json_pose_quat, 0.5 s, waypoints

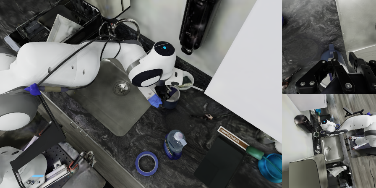R 627 -246 121, 0 1 -100, 24 97 0, 33. Camera 261 -477 955, 34 32 -88, 65 -76 -2
{"arm": {"position": [0.627, -0.246, 0.121], "rotation": [0.003, -0.123, -0.992, -0.003], "gripper": 0.033}}

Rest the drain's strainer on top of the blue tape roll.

{"arm": {"position": [0.624, -0.087, 0.002], "rotation": [0.011, -0.263, -0.965, -0.002], "gripper": 0.024}}
